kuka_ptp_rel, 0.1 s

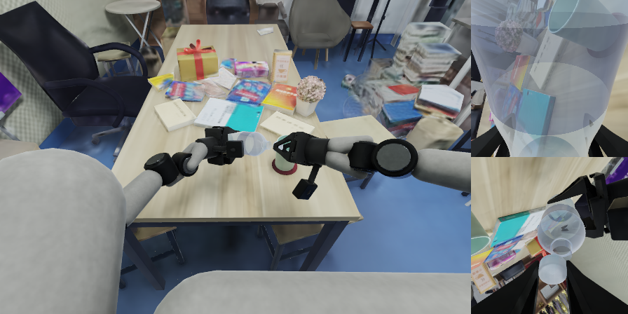R joints -39 66 -63 -124 -86 -4 -10, 490 -49 208, 61 62 -48, -33 76 56, 25. L joints -8 36 -22 -100 -32 -18 -24, 592 64 135, 61 -71 -35, -56 -7 -83, 60. Torso joints 604. Base. Camera 63 60 608, 70 1 -71, 1 -100 0

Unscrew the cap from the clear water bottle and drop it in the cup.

R: PTP_REL {A1 0.00, A2 0.13, A3 -0.02, A4 -0.04, A5 0.00, A6 0.01, A7 0.10}
R: GRIP(13.9)
L: GRIP(50.1)
